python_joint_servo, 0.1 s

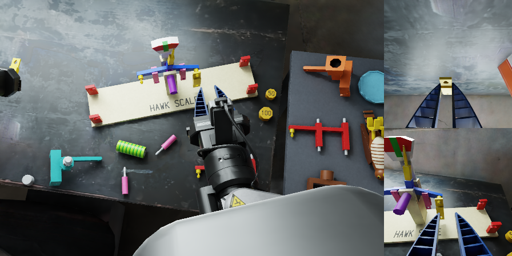R joints -13 -25 60 -105 57 67 -3, 418 -99 91, 95 -5 -30, -5 -100 0, 26. L joints -46 49 -32 -61 -113 -53 105, 565 312 76, 47 -17 -87, 36 93 1, 17. Camera 126 7 869, 28 -7 -96, -23 -97 0
right.servo_j([-0.226, -0.437, 1.039, -1.826, 0.991, 1.164, -0.049])
right.gripper.move(0.026)
left.servo_j([-0.804, 0.863, -0.554, -1.057, -1.971, -0.928, 1.840])
left.gripper.move(0.017)

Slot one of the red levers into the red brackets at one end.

right.servo_j([-0.082, -0.553, 0.932, -1.962, 0.861, 1.158, -0.076])
left.gripper.move(0.000)
